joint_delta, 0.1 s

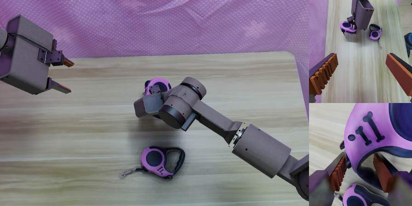R joints 6 110 -34 -89 -66 -142, 501 15 97, 23 33 -92, 30 -92 -26, 31. L joints 151 -107 -33 -121 -118 -89, 475 202 348, 0 -56 -83, -100 1 0, 61. Camera 86 4 1069, 41 0 -91, 0 -100 0

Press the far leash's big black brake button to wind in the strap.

R490497476483505524469 L500500500500500500501
